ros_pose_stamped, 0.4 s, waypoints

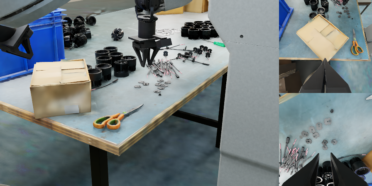R 421 -93 81, 1 0 -100, 35 94 1, 28. L 542 285 182, 2 -64 -77, -100 -4 0, 0. Camera -167 820 426, 52 -76 -39, -83 -56 0
right_pose: {position: {x: 0.4212, y: -0.0926, z: 0.0805}, orientation: {x: 0.176, y: 0.984, z: 0.002, w: 0.005}}
right_gripper: {position: 0.0283}
left_pose: {position: {x: 0.5423, y: 0.2848, z: 0.1819}, orientation: {x: 0.676, y: -0.653, z: 0.246, w: 0.236}}
left_gripper: {position: 0.0000}

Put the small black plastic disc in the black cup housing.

right_pose: {position: {x: 0.3339, y: -0.0413, z: 0.0471}, orientation: {x: 0.218, y: 0.976, z: -0.002, w: 0.003}}
right_gripper: {position: 0.0290}
left_pose: {position: {x: 0.5424, y: 0.2849, z: 0.1818}, orientation: {x: 0.676, y: -0.653, z: 0.246, w: 0.236}}
